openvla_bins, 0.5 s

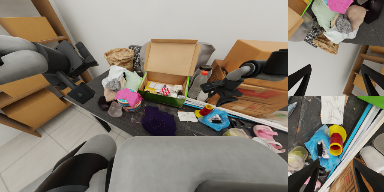R 368 22 422, 1 70 71, -4 -71 70, 61. L -205 -89 284, 1 -14 99, -82 57 9, 89. Base. Camera 463, -1 -70 -71

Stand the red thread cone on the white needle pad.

129 143 142 129 129 129 177 128 128 128 128 128 128 253 128 128 128
